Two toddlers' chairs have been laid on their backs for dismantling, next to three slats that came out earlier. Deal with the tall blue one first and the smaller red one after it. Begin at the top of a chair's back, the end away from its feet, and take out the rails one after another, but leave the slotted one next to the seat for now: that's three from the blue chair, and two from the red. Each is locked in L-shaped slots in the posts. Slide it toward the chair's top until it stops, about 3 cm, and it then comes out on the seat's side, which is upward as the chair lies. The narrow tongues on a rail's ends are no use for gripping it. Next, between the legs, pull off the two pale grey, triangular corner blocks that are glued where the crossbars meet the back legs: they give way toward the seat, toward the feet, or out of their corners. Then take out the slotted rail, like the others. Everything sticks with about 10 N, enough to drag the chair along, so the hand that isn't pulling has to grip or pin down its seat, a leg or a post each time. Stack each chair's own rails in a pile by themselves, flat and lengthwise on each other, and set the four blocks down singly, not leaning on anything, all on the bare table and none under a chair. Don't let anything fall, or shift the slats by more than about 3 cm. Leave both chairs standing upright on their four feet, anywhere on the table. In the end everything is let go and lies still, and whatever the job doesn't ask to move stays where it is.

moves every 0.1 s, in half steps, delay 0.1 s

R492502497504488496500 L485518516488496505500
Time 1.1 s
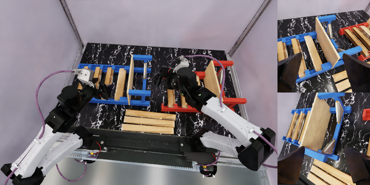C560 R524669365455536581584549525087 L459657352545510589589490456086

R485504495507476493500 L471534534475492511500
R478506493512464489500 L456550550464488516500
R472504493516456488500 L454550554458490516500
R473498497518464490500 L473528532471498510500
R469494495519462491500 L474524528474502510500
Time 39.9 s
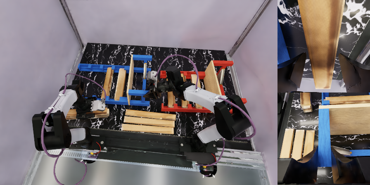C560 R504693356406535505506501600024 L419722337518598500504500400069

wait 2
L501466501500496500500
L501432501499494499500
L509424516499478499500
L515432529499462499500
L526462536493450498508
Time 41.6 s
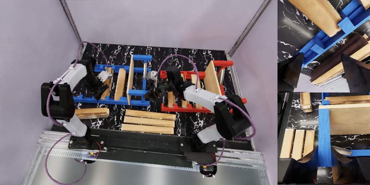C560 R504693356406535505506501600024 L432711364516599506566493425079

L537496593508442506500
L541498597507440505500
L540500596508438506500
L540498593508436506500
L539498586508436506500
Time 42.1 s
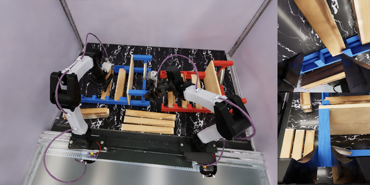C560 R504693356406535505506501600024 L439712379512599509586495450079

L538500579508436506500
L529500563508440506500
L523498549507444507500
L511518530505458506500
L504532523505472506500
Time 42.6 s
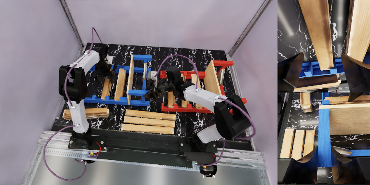C560 R504693356406535505506501600024 L446714391507599514598496481079

L499540514505484506500
L498546513505490506500
L497546511505494506500
L496540514505496506500
L496532514505498506500
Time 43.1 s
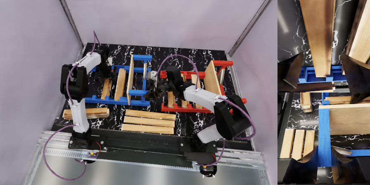C560 R504693356406535505506501600024 L446720391505599514599496490079

L496528514505498506500
L494528511505498506500
L494528508505498506500
L494528508505498506500
L495522510505498506500
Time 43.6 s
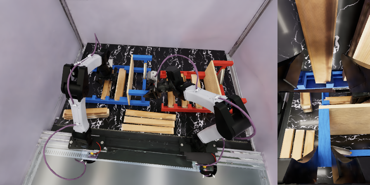C560 R504693356406535505506501600024 L446724392505599514599496490079

L495516510505498506500
L495512510504498507500
L494510508504498507500
L493510507504498507500
L494508508504498507500
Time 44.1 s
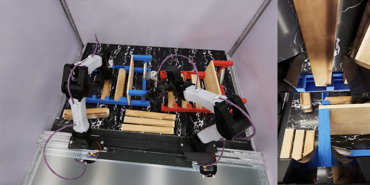C560 R504693356406535505506501600024 L446726392505599515599497490079

L495508507502498506500
L497506503
hold
hold
hold
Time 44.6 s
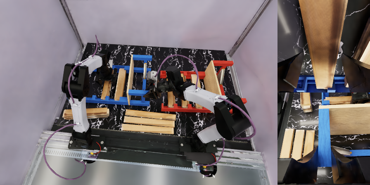C560 R504693356406535505506501600024 L445727393502599516600500491079

L504498499
hold
hold
hold
hold
L500498500500500500460
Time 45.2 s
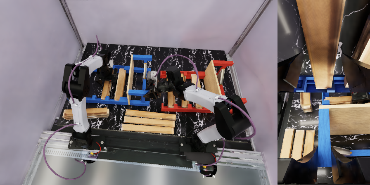C560 R504693356406535505506501600024 L446727393502599516600500491079

L500498500500500500460
L500498500500500500460
L499498499500500500460
L499498499500500500460
L499498499500500500460
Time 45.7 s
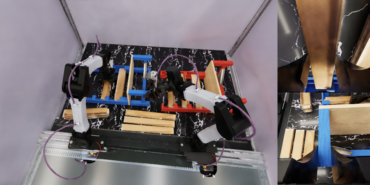C560 R504693356406535505506501600024 L446727393502599516600500491046

L469500501501500507490
L438500502500500516490
L439500503502500514490
L413502505501502523490
L385502506502502530490
L385502506502502530490
L362502507503502537490
L345500509503498543490
L347500508503498546490
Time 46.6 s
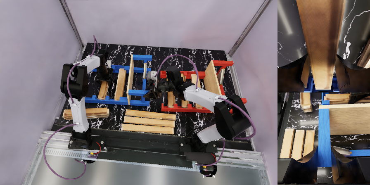C560 R504693356406535505506501600024 L440727394501599517599501489046

L354500507501498547490
L357500504501502550490
L354500504501504550490
L354500504501504550490
L354500504501502550490
L354500504501502550490
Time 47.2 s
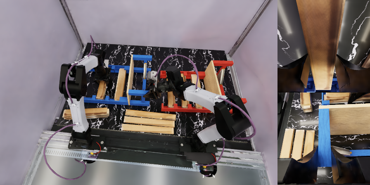C560 R504693356406535505506501600024 L438727394501598517600501491046

L354500504501502550490
L354500504501502550490
L354500504501502550490
L354500504501502550490
L355500506501502550490
L354500504501502550490
L354500504501502550490
L354500504501502550490
L354500504501502550490
L354500504500502551490
L500500500500500500490
hold
L494500500
L491500502
L496466501
L499430501
L500398500501504501490
L500368503504508502490
L494386490506524500490
L486408472507540499490
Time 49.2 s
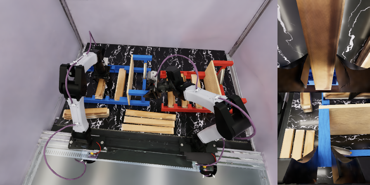C560 R504693356406535505506501600023 L438720394501599514600501490046

L479430449507554499490
L474448435503560497490
L475460426502564496490
L472464429503564495490
L467466427506564492490
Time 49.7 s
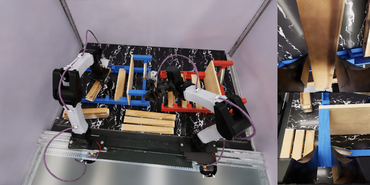C560 R504693356406535505506501600023 L435713382504599511592501462046

L467466427507564493490
L469468426509564492490
L472472423509564492490
L472478420506564492490
L472480420506566492490
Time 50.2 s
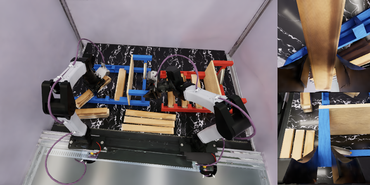C560 R504693356406535505506501600023 L428710366509599509574500433046

L474484419505566493490
L477486416505566493490
L479490417505566493490
L481492418503566492490
L483494424503566492490
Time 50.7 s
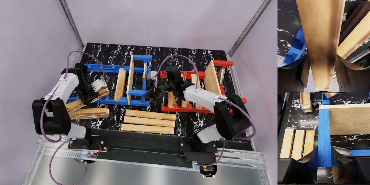C560 R504693356406535505506501600023 L422709350513599507546500411046

L486496430502564493490
L496496450502550493490
L501496462500548492490
L503498470500544492490
L504510478500534492490
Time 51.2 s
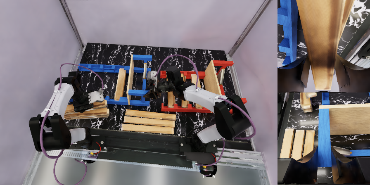C560 R504693356406535505506501600023 L418709340515599504517501401046

L505518482500522492490
L508522491500514492490
L507520499502508493490
L508516506505504493490
L507516507505502493490
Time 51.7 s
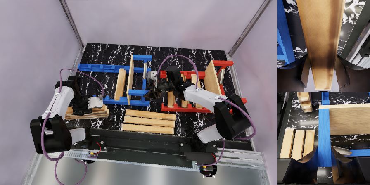C560 R504693356406535505506501600023 L417713336516599500505499400046

L507516507505502493490
L507516505505502493490
L507510505502502493490
L507506505502502493490
L508500506502500493490
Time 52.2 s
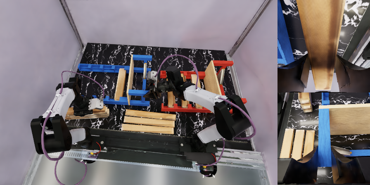C560 R504693356406535505506501600023 L417716337515599501504500400046

L507500505502500493490
L507500505502500493490
L507500505502500493490
L507500505502500493490
L507500505503500495490
L507500505
L507500505
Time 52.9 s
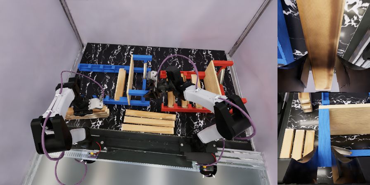C560 R504693356406535505506501600023 L417716337516599501505500400046

L505500503
L507500502
L507500502
L507500502
L506500500
L506500500
L506500500
L506500500
L506500500
L506500500
L506500500
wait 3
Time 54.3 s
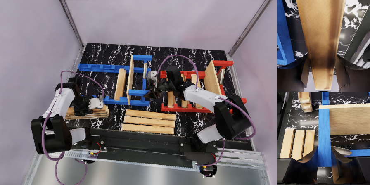C560 R504693356406535505506501600023 L418716337519598502505501400046

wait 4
L497500500499500501524
L497500500499500501524
L497500500499500501523
L490502501
L486502496497500508500
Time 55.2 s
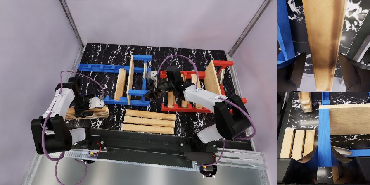C560 R504693356406535505506501600023 L420716338521598503505502400069

L488502495497500508500
L488500495497502508500
L490464495497498505500
L496428498498494504500
L523410517503480497500
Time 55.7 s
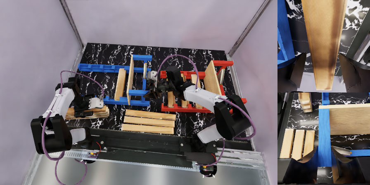C560 R504693356406535505506501600023 L419715338520598503505502400069

L549408531507466493500
L570430531505458490500
L579442534505454488500
L577450536504452486500
L578454543504452486500
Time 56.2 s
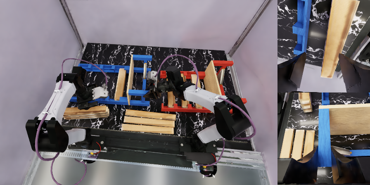C560 R504693356406535505506501600023 L428701345520597510517507402069

L578454548506454486500
L580454554509456486500
L558464545509464489500
L557464549512464489500
L559462552513464491500
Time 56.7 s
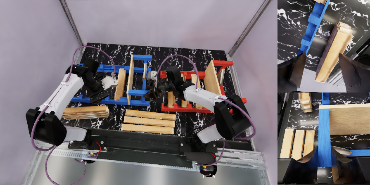C560 R504693356406535505506501600023 L442695351523596514536505407069

L573456561516464491500
L561462553515470492500
L559464554515468490494
L560462556515466490494
L576458564518464490500
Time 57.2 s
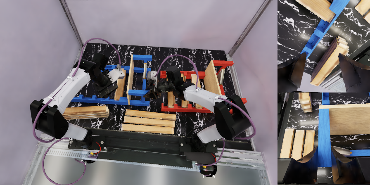C560 R504693356406535505506501600023 L452691358523595521550507414066

L565462555516472491500
L563464556518470490500
L563464556516466488500
L577460565519464488500
L568466555518472487500
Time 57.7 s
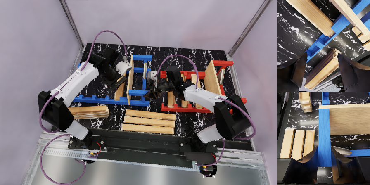C560 R504693356406535505506501600023 L464687365522594528562509422064

L566470556518470487492
L566470559518466487492
L582466569522464486494
L572472557521470487500
L569476556521468487495
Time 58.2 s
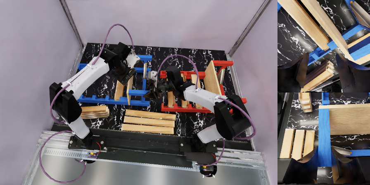C560 R504693356406535505506501600023 L477685373521591535572510431056

L567478561521464487495
L581476573524462484500
L569478559522470486500
L566486559522468486500
L564488563524464484500
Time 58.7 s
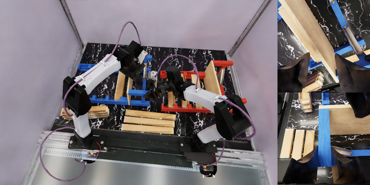C560 R504693356406535505506501600023 L489687380518589542582511443052

L575488575527460482500
L576504580527458482494
L569516581527456479494
L561516577527456479495
L552520580527456479500
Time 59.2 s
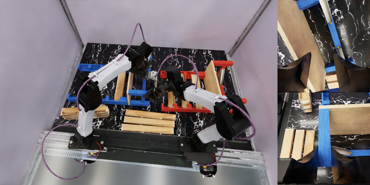C560 R504693356406535505506501600023 L500693390512585551591510460046

L552522582530456479500
L546520579530458479500
L539528577528462480500
L534532577528464480500
L529512565527472482500
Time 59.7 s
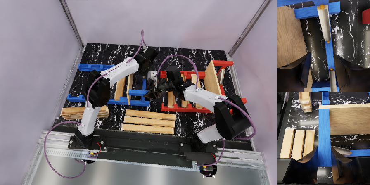C560 R504693356406535505506501600023 L505705399505582557598508481046

L522512564524480484500
L515512559519486488500
L511516557518490490500
L507514547515490492500
L501508547513490494500
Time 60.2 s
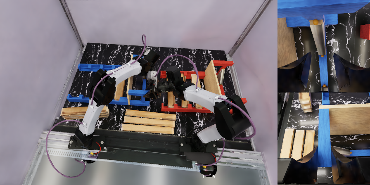C560 R504693356406535505506501600023 L509713405505579562599505487046

L499502544513492494500
L500502543513492494500
L502502541513492494500
L502500538512494495500
L501500537512494495500
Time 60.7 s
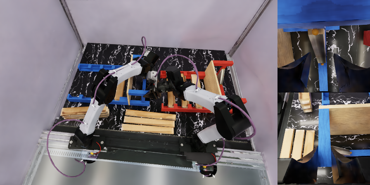C560 R504693356406535505506501600023 L509717408504578562599504488046

L501498537512494495500
L501496540513494494500
L501490537513494494500
L502488533512496495500
L501484528512496495500
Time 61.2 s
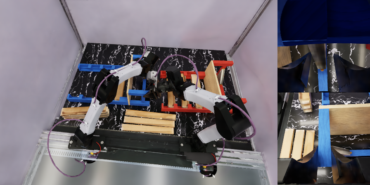C560 R504693356406535505506501600023 L509720410504578563599504489046

L500484527510496496500
L500482527510496496500
L501484526510496496500
L501484526510496496500
L502484520510496496500
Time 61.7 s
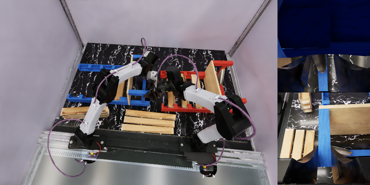C560 R504693356406535505506501600023 L509720411504577563599503489046

L502484514509498498500
L502488509
L500492503
L500494500
L499494499
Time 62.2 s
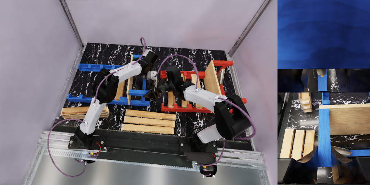C560 R504693356406535505506501600023 L509719413504575566600502491046

L500496497
L500496497
L500496497
L500496497
L500496497
L500496497
L500496497
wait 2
L504494496497500500500
L509492495
L509492495496500498460
L509496495497500497460
L505506493496500498466
L510508494496502498483
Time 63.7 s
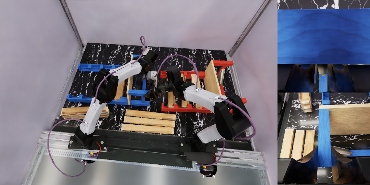C560 R504693356406535505506501600023 L509717414503574567600503492017

L510508494496504498483
L510508494496504498483
R505510506500504497490 L507494481
R509520510499508493490 L506480468
R513526515499510490490 L503462452
R517532517498512489490 L501450441
R519536518498514486490 L500440431
R519536518498514486490 L501434429
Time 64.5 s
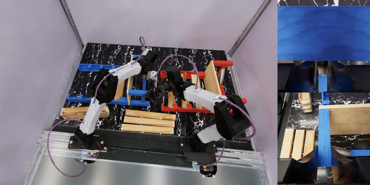C560 R504693356406535505506501600023 L509717413504574567600501493017

R519536518497514487490 L501430432
R516530515499512490490 L504430438
R512522513499508493490 L502432439
R511518512500508494490 L503432441
R509518513500508494490 L503432441
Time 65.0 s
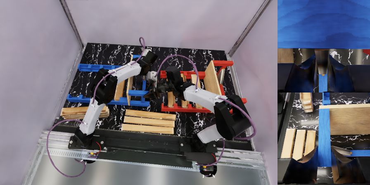C560 R504693355406535504505502600024 L508717412504574567600501493017

R508514512502506496490 L503432444
R505508512502506496490 L503432444
R504504510503504497490 L503430444
R501500507503502500490 L505432445
R502500509 L505432445
R504500510 L505430445
R504500510 L506430447
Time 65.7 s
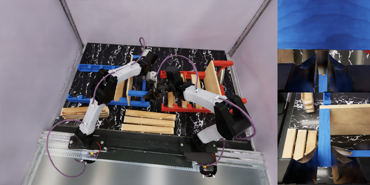C560 R503693354406535503504502600024 L508717411503575567600502493017

R502500511 L506432447
R502500511 L504432448
R503500513504504499490 L504432448
R503500513504504499490 L506432449
R503500513504504499490 L506430449
R502500511504504499490 L506432449
R502500511504504499490 L506432449
R502500511504504499490 L506430449
R502500511 L506430449
R502500509 L506432449
R500500500500500500490 L500500500500500500490
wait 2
L500498494
R507508517502508496490 L493494477493502507490
R515514532506516492490 L487490458488504513490
R523520544508522488490 L476482433480508520490
R528526555511528485490 L468476416476510524490
R529526557511528485490 L467474414476510527490
R529526557511528485490 L463472404473512530490
R529528557511528485490 L457468394470512532490
R529528557511528485490 L457468394470512532490
R529528557511528485490 L457470394470512532490
R523522547508522488490 L466462404477510526490
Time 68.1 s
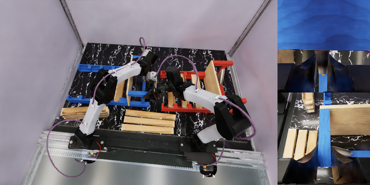C560 R503693354406534503504503600024 L508717410503575566600502494017

R518518535508518491490 L473458412482508519490
R512514529506514492490 L478454418486508515490
R512514529506514492490 L478456418486508515490
R510512523505512493490 L484470434488506511490
R509508519503508495490 L495494473497502503490
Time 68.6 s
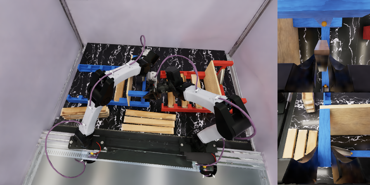C560 R503693354406535503504503600024 L507709403501577564599506491017

R506506513503506497490 L493508495501496499490
R504504507501504499490 L496506504504494496490
R501502504500502500490 L504496510508494491490
R500500500 L508488515511494488490
L505490514510494491490
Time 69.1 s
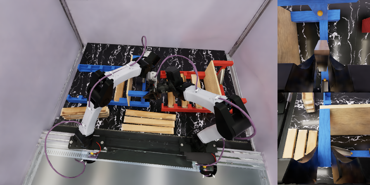C560 R503693354406535503504503600024 L508710400502578563599506490017

L502490511509494492490
L500488508507496493490
L498490507507496493490
L498490507506496495490
L498488507506496495490
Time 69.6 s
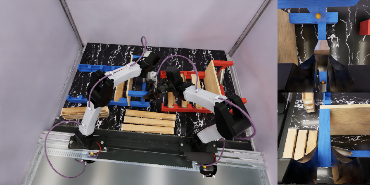C560 R503693354406535503504503600024 L508710401503577564599504490017

L498484507506496495490
L498486507506496498490
L497492505
L496500504
L496504504
